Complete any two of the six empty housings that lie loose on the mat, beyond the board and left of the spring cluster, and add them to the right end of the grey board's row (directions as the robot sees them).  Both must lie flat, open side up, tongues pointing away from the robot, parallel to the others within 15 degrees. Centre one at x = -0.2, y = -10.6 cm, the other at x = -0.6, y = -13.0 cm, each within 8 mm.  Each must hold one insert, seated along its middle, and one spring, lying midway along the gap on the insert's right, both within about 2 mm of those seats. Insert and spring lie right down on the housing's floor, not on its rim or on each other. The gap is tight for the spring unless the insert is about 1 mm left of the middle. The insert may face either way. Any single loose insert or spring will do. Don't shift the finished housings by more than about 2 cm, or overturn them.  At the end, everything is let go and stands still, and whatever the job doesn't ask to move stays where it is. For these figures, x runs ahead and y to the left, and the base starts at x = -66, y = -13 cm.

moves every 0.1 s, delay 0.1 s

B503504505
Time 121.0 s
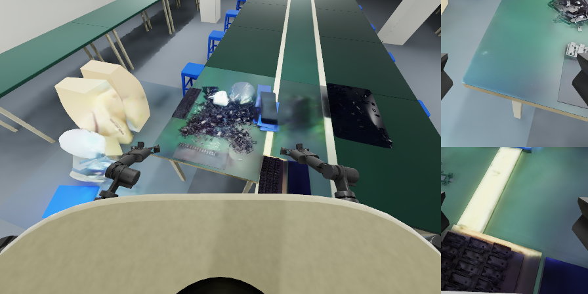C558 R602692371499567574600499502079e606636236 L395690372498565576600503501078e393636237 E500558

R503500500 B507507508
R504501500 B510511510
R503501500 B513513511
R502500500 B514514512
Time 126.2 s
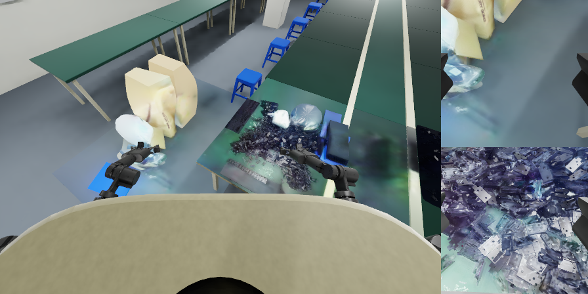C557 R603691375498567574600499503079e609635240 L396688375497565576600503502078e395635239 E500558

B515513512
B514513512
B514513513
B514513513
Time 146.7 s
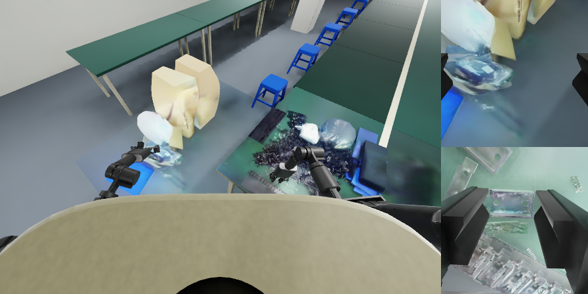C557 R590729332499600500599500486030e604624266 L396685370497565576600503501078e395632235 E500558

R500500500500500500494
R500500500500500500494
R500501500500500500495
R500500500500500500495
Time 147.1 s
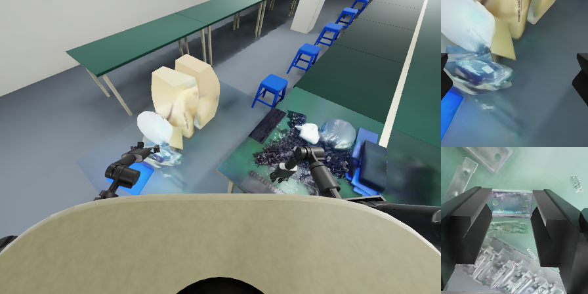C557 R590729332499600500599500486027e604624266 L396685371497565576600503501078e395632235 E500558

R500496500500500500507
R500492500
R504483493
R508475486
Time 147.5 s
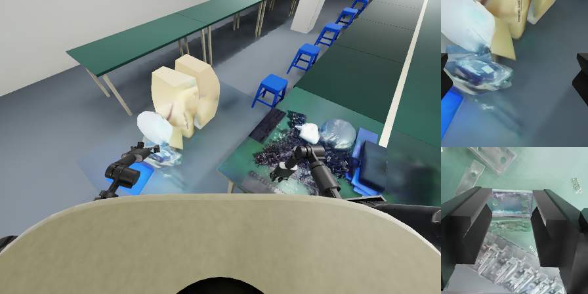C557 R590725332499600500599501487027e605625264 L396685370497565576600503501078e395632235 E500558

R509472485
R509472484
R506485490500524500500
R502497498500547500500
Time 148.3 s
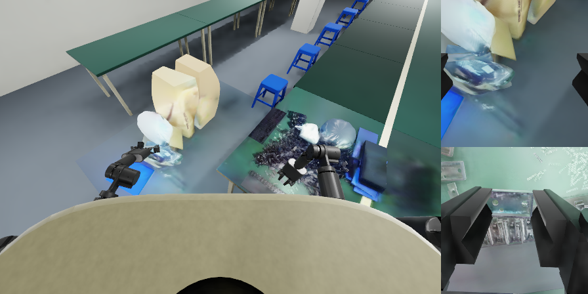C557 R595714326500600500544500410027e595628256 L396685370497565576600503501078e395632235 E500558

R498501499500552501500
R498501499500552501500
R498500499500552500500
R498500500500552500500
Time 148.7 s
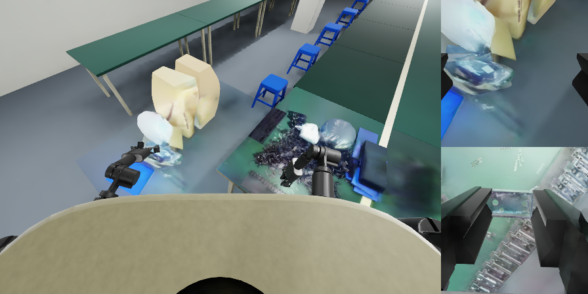C557 R594715325500600500464499407027e582627257 L396685370497565576600503501078e395632235 E500558

R499501500500528500500
R499500500500505500500e501500500
Re505502499
hold
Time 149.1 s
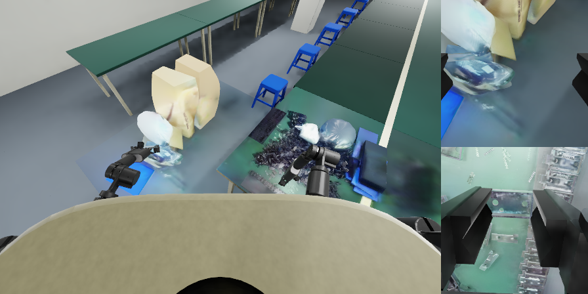C557 R594714326500600500442500418027e576625258 L396685370497565576600503501078e395632235 E500558

hold
hold
R506506491500501501500e505504492
R521518468500504501500e516513471
R537526442499506500500e527519447
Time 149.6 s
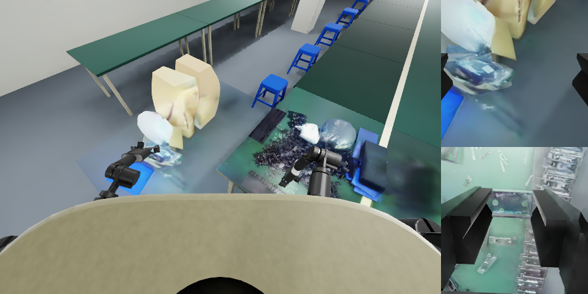C557 R597717321498600500440499420027e580627251 L396685370497565576600503501078e395632235 E500558

R541523431499505500500e532516436
R536517434499503499500e530510438
R522508457e520504457
R509504481e508501482
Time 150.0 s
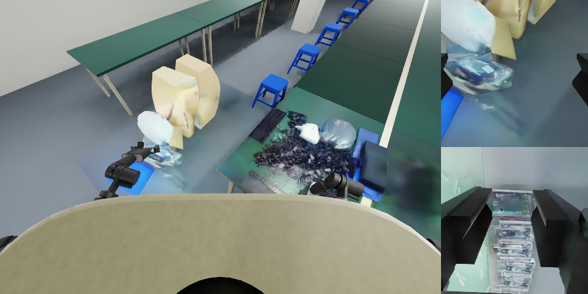C557 R612725295499600499436499424027e590632232 L397685371498565576600503501078e395632235 E500558

R502501496
hold
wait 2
R500502501
R499503501
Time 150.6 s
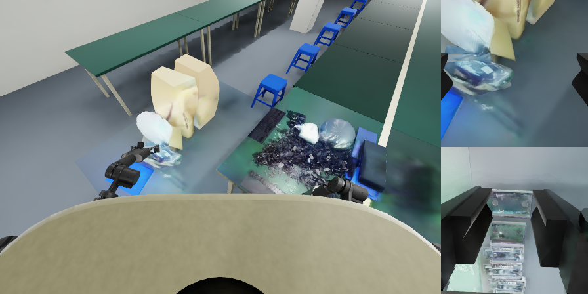C557 R613734300500600499435499424027e592641234 L397693376498565576600503501078e395640241 E500558

R499503501
R499504501
R500504501
R500503501
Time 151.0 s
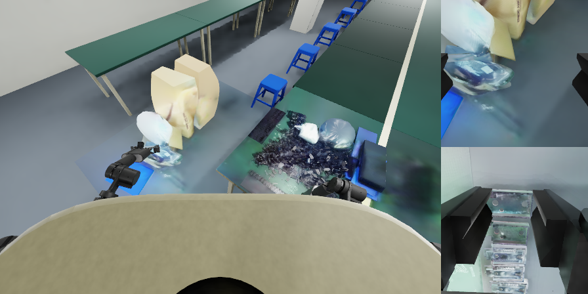C557 R613735300499600499435499424027e592641234 L397693376498565576600503501078e395640241 E500558

R499503501
R499504501
R499504501
R499503501
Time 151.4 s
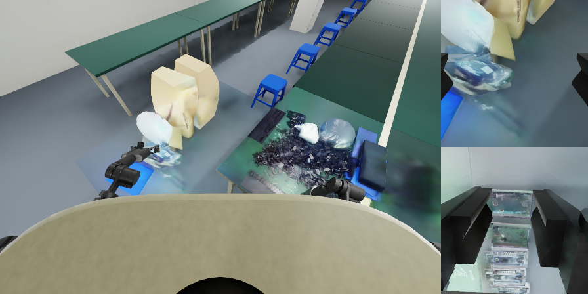C557 R613737301500600499435499424027e592641235 L397693376498565576600503501078e395640241 E500558

R500502501
hold
hold
hold
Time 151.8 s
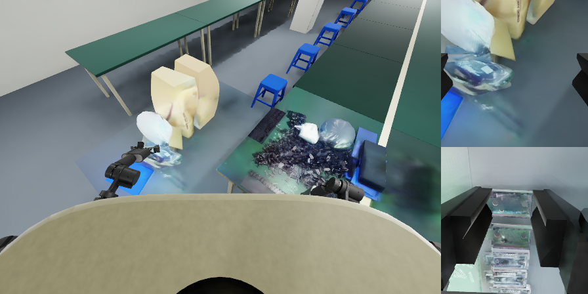C557 R613737301500600499435499424027e592641235 L397693376498565576600503501078e395640241 E500558

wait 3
R500500500500500500514
R500500500500500500509
R500500500500500500506
hold
hold
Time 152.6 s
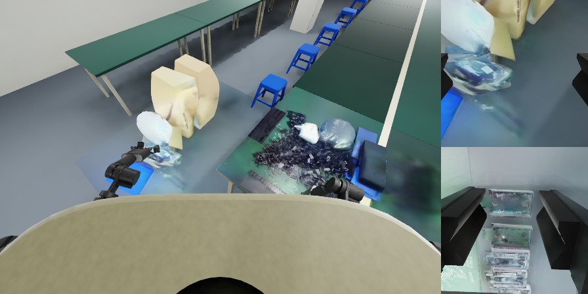C557 R613737301500600499435499424036e592641235 L397693376498565576600503501078e395640241 E500558

hold
R500496500
R500492500
R495483506
R491474511
R490472514
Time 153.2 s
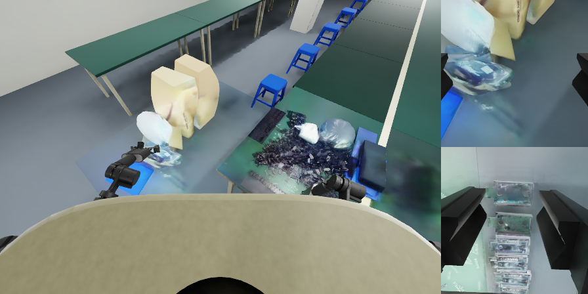C557 R611730303500600499435499424036e592641237 L397693376498565576600503501078e395640241 E500558

R489472514
R494484508500476500500
R499496502500453500500
R501500499500448500500
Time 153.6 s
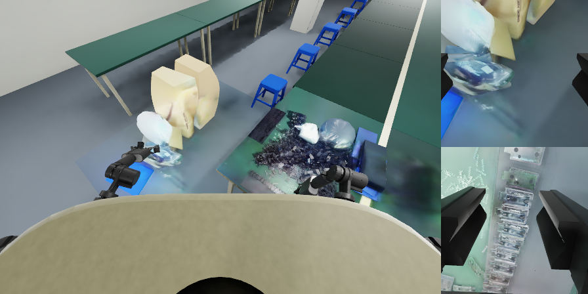C557 R608722308500600500466500406036e597641239 L397693376498565576600503501078e395640241 E500558

R501501499500448500500
R502501499500471500500
R502500500500496500500
hold
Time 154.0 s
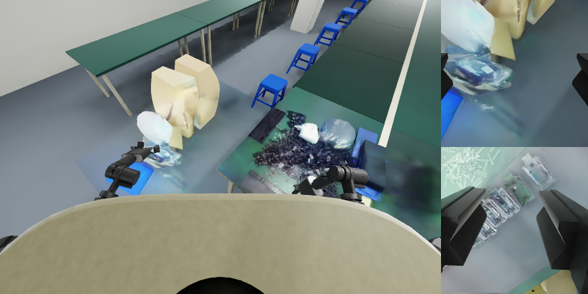C557 R609723307500600500512500401036e609640238 L397693376498565576600503501078e395640241 E500558

hold
R497502503500498500500e499500504
R491507511500494501500e496500512
R483512522500489502500e493500523
R476515532500484502500e490498532
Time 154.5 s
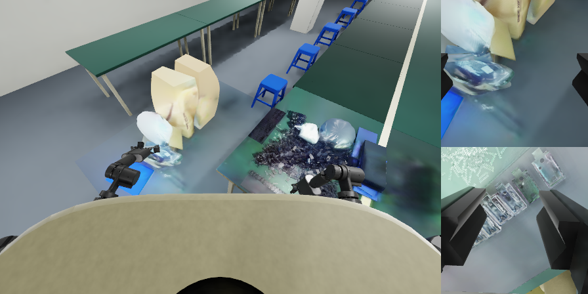C557 R605726311498600499521500402036e607640243 L398693377498565576600503501078e395640241 E500558

R471516537500480502500e488496539
R469514541501477502500e487493542
R469512541501475501500e486490543
R470510539501475499500e486488542
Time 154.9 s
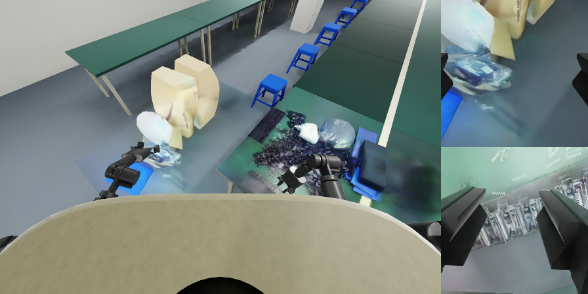C557 R592732327496600499553501415036e602637259 L397693376498565576600503501078e395640241 E500558

R474507533501477498500e488487537
R480503530502479498500e490487531
R486501523501483498500e492489524
R493501512500491499500e495493514
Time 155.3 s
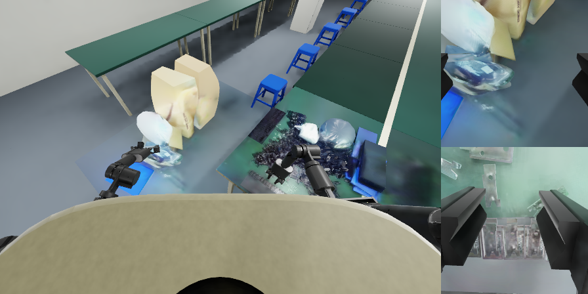C557 R583735340499600499577500436036e598633272 L397693376498565576600503501078e395640241 E500558

R497500504e498498505
hold
hold
hold
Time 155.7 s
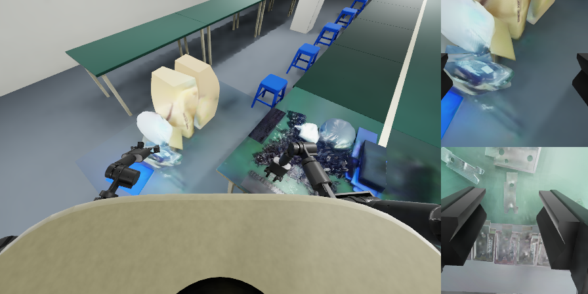C557 R583734341499600500579500438036e597631275 L397693376498565576600503501078e395640241 E500558

hold
R500502500500500500486
R499504500500500500486
R499503501500500500491
R499503501
R499503501
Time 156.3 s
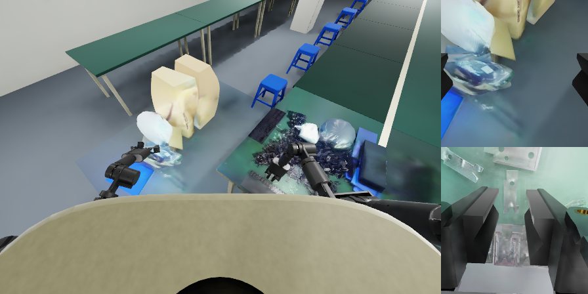C557 R582736341499600500579500438019e597631275 L397693376498565576600503501078e395640241 E500558

R499503500
R499504500
R500503500
R500502500
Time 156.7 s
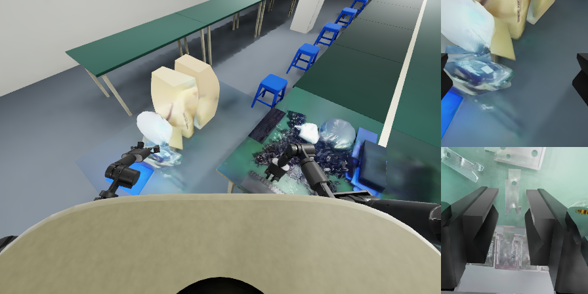C557 R582737341499600500579500438019e596631275 L397693376498565576600503501078e395640241 E500558

R500502500
hold
R500501501
R500501501
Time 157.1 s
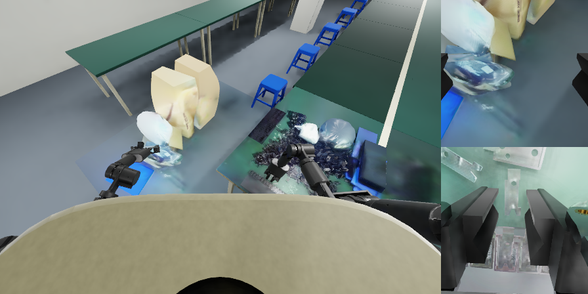C557 R582738341499600500579500438019e596631275 L397693376498565576600503501078e395640241 E500558

R500501500
R500501500
R501502500
hold
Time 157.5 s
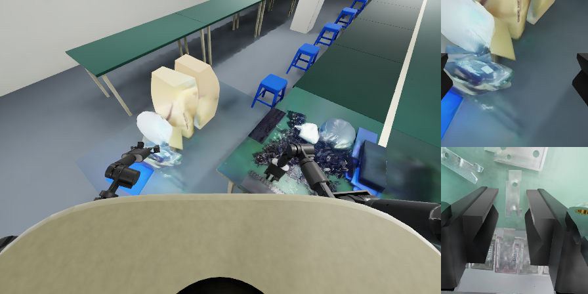C557 R582738341499600500579500438019e596631276 L397693376498565576600503501078e395640241 E500558

R500501501
R500502501
R500500500
R500500500
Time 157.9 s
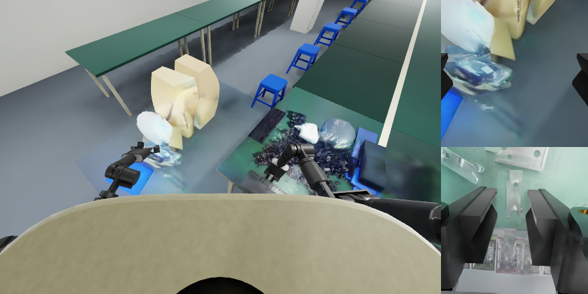C557 R582738341499600500579500438021e596630276 L398693377498565576600503501078e395640241 E500558

hold
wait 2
R500500500500500500495
R500500500500500500495
R500500500500500500494
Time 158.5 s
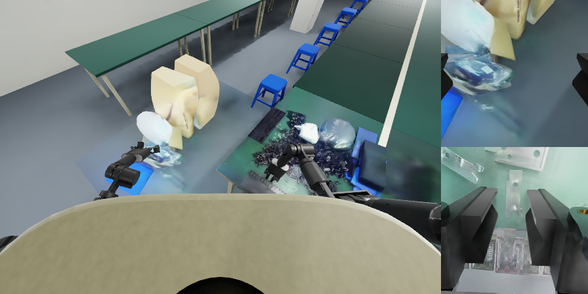C557 R582738341500600500579500438016e596631276 L397693376498565576600503501078e395640241 E500558

R500500500500500500494
R500500500500500500495
R500501500500500500495
R500500500500500500495
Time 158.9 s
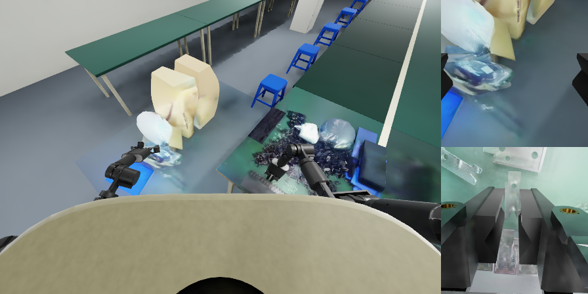C557 R582738341500600500579500438009e596631276 L397693376498565576600503501078e395640241 E500558

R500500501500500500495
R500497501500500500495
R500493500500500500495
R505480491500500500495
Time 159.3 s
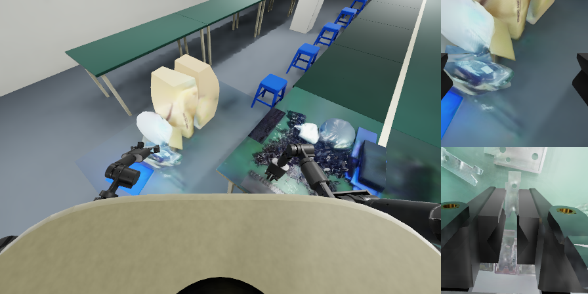C557 R581737341499600500579500439008e597631274 L397693376498565576600503501078e395640241 E500558

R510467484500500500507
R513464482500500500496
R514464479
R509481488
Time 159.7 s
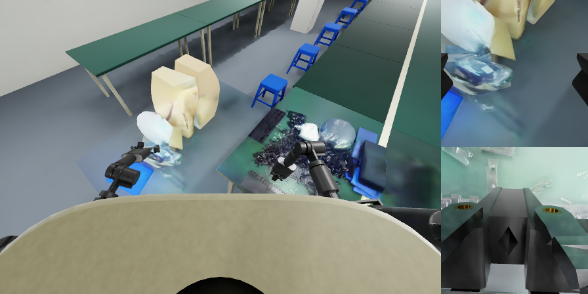C557 R586722334499600500579501439000e602634268 L397693376498565576600503501078e395640241 E500558

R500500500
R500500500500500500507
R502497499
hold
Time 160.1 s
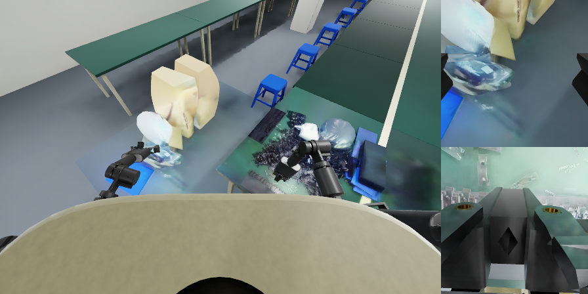C557 R586720334499600500579501439000e604635266 L397693376498565576600503501078e395640241 E500558

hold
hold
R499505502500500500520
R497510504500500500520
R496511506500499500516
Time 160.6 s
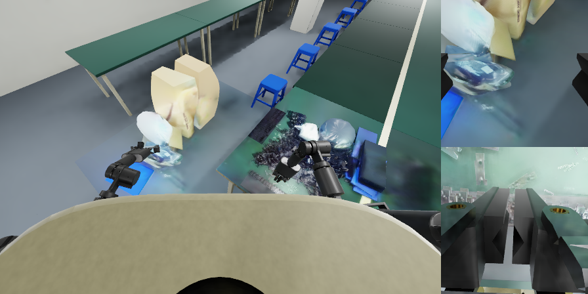C557 R587723334499600500579500438017e603635266 L397693376498565576600503501078e395640241 E500558

R496510506
R497509505
R497508505
R498506504
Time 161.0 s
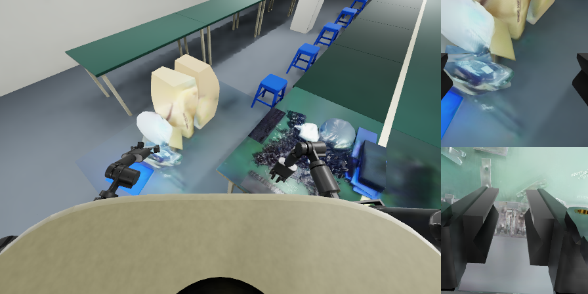C557 R585727336499600499579500439019e602634268 L397693376498565576600503501078e395640241 E500558

R498505503
R498506503
R498506504
R498505503
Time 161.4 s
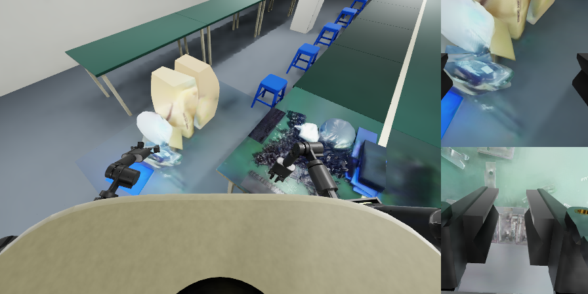C557 R585729337499600499579500439019e600633270 L397693376498565576600503501078e395640241 E500558

R498504503
R498504503500499500500
R499503502
R499503502
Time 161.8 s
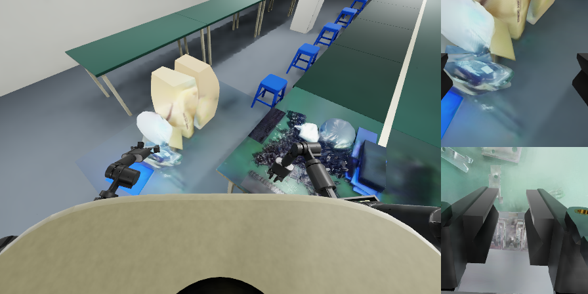C557 R584731338499600499580500440019e600633271 L397693376498565576600503501078e395640241 E500558

R499503502
R498503502
R499503502
R499503502
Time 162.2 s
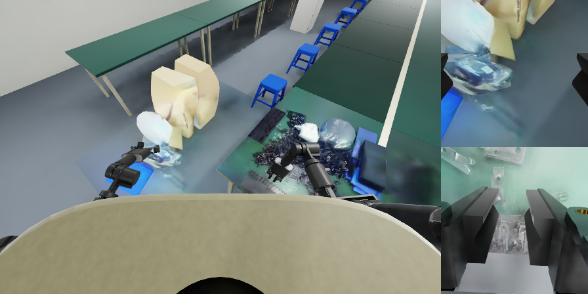C557 R584732339499600499580500440019e599632272 L397693376498565576600503501078e395640241 E500558

R499503502
R499503502
R499503502
R499503502
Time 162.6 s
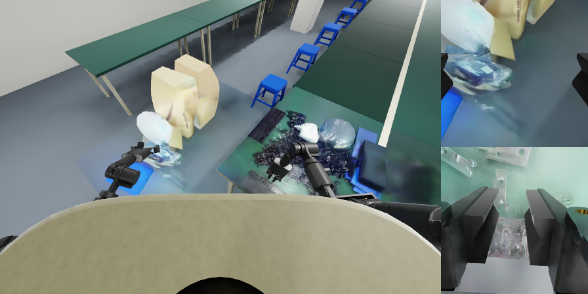C557 R583734340499600499580500440019e598632273 L397693376498565576600503501078e395640241 E500558

R499503502500499500500
R499502502
hold
hold
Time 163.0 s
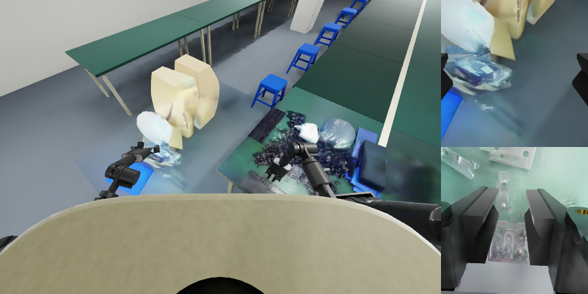C557 R583735340499600499580500441019e598631274 L397693376498565576600503501078e395640241 E500558

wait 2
R499501500
R498502501
R498503501
R499503501
R499504501
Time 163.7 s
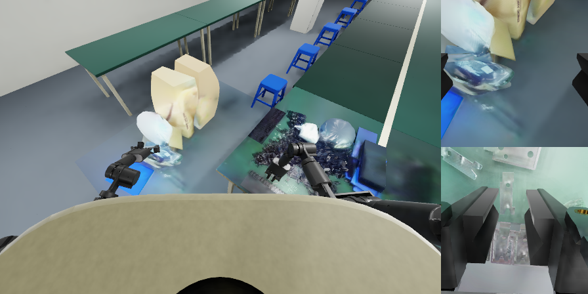C557 R582736340499600499580500441019e597631275 L397693376498565576600503501078e395640241 E500558

R498503502
R498503501
R498503501
R499502501
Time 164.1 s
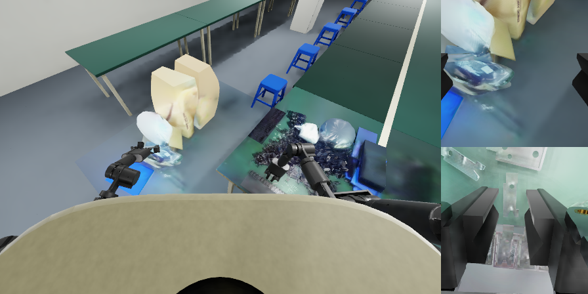C557 R582737341499600499580500441019e597631276 L397693376498565576600503501078e395640241 E500558

R500502500
R500502500
R500502500
hold
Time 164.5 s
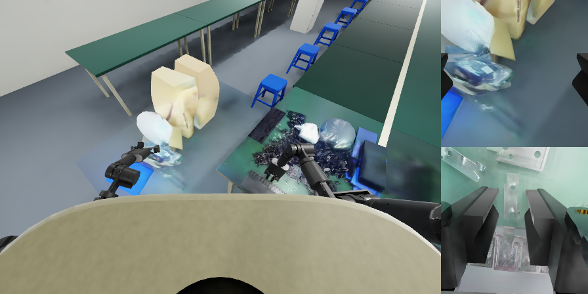C557 R582738341499600499580500441019e596630276 L397693376498565576600503501078e395640241 E500558

R500501500
R500502500
hold
R500501500
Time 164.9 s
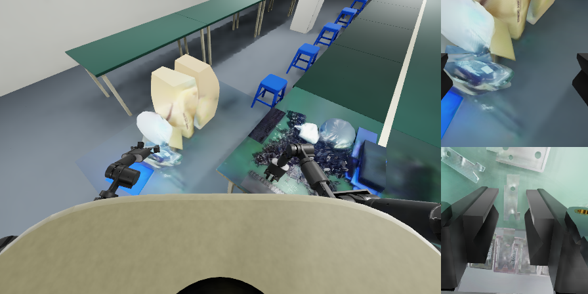C557 R582738341499600499580500441019e596630276 L397693376498565576600503501078e395640241 E500558

R500502500
R500502500
hold
R500502500
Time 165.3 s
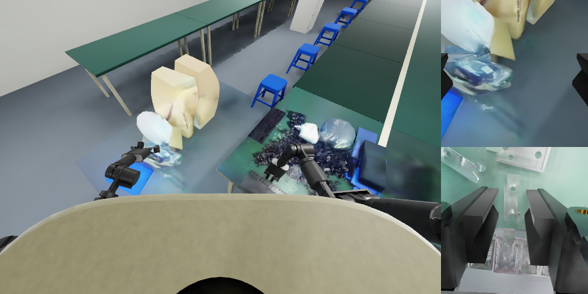C557 R582738341499600499580500441019e596630276 L397693376498565576600503501078e395640241 E500558

R500500500
R500500500
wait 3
R500501500500500500495
R500501500500500500495
R500500500500500500494
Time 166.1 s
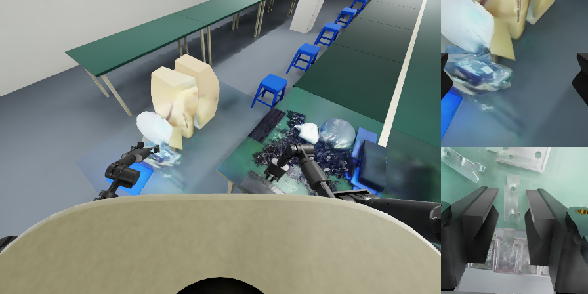C557 R582738341500600499580500441015e596630276 L397693377498565576600503501078e395640241 E500558

R500500499500500500495
R500499500500500500495
R500500499500500500495
R500500500500500500495
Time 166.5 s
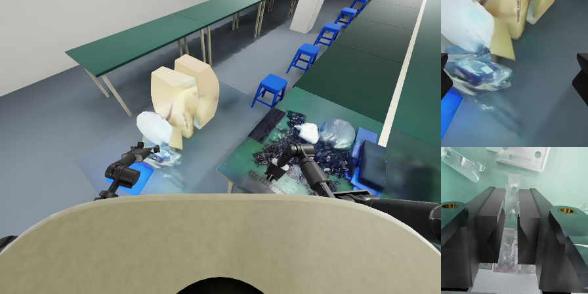C557 R582738341499600500581500441008e596631276 L397693376498565576600503501078e395640241 E500558

R501500500500500500495
R500501500500500500495
R500497499500500500507
R500492500
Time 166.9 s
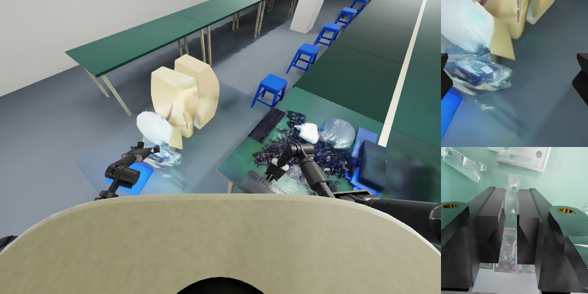C557 R581737341499600500581501441008e597631274 L397693376498565576600503501078e395640241 E500558

R505479492
R511467484
R515465479
R514465481
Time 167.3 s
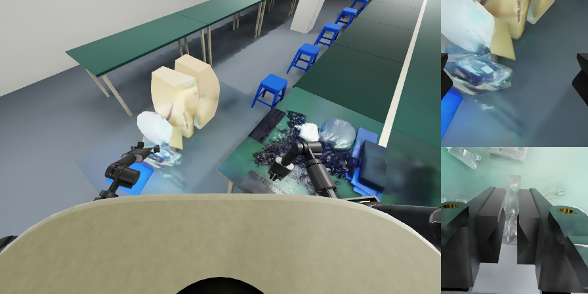C557 R585725336499600500581501441008e601634269 L397693376498565576600503501078e395640241 E500558

R509481488
R502496498
hold
hold
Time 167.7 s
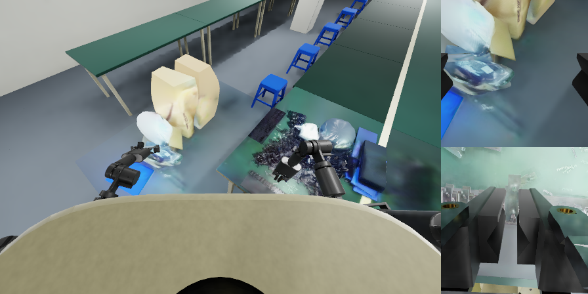C557 R587720333499600500581501441008e607635263 L397693376498565576600503501078e395640241 E500558

hold
R508506492500501500500e507502493
R527520471500504500500e525507471
R544530448500506499500e544507448
R548529436500504499500e552501438
R541523434499502500500e548494441
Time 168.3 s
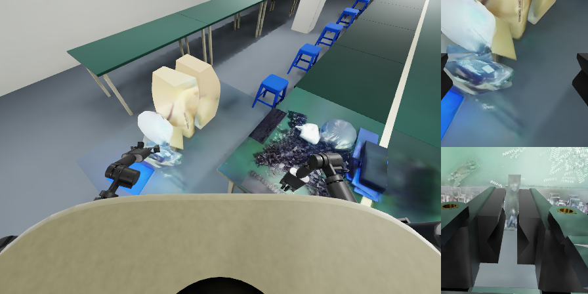C557 R601721309500600500577500436008e617628244 L396685371497565576600503501078e395632235 E500558

R525511455e532492461
R511504480e514496484
R502501497
hold
